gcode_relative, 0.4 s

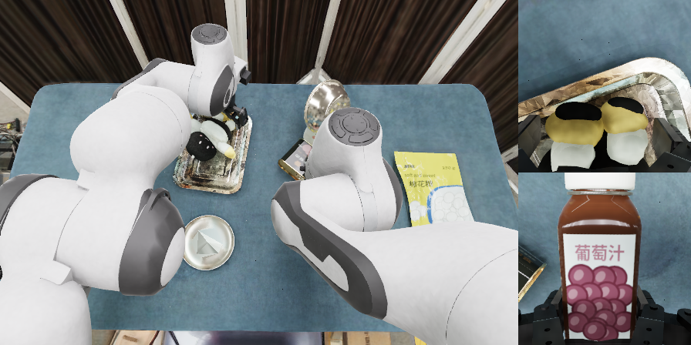R 455 -134 146, 0 0 -100, -100 2 0, 45. L 719 103 34, 1 0 -100, -47 -88 0, 85. Camera 228 -14 854, 37 1 -93, 5 -100 1

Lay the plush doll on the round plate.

T1 G91 G1 X-0.1 Y-0.3 Z-0.2 A0.0 B0.0 C0.0 S5.6
T2 G91 G1 X0.0 Y0.6 Z-0.3
